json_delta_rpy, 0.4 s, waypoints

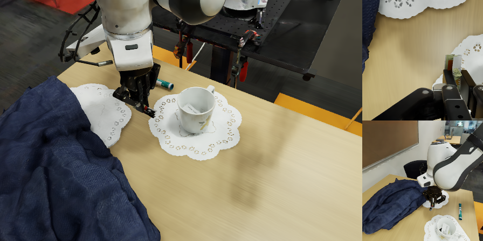R 566 -9 112, 0 1 -100, -100 8 0, 12. Camera 937 309 615, -56 -32 -76, -49 87 -1

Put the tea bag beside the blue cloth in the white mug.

{"arm": {"position": {"x": -81.3, "y": 76.6, "z": 20.8}, "rotation": {"roll": -0.8, "pitch": 0.1, "yaw": -0.9}, "grip": 0.00}}
